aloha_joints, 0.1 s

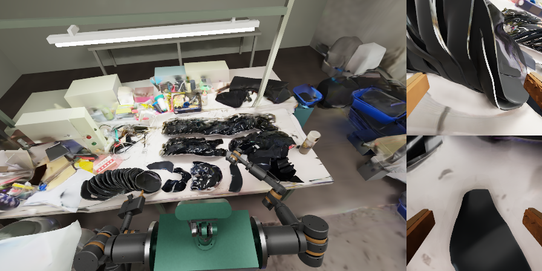R joints 146 -91 34 65 27 -91 -116, 597 -241 45, 33 -5 -94, -26 -96 -4, 67. L joints -43 -100 106 -144 23 29 -24, 358 430 90, 94 1 -35, 13 -94 33, 72. Camera -128 -4 1213, 65 -1 -76, -4 -100 -2
[-0.748, -1.744, 1.857, -2.520, 0.396, 0.514, -0.422, 1.00, 2.556, -1.581, 0.600, 1.134, 0.478, -1.584, -2.028, 0.93]

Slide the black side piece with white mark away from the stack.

[-0.748, -1.744, 1.857, -2.520, 0.396, 0.514, -0.422, 1.00, 2.551, -1.584, 0.591, 1.099, 0.474, -1.547, -2.030, 0.92]
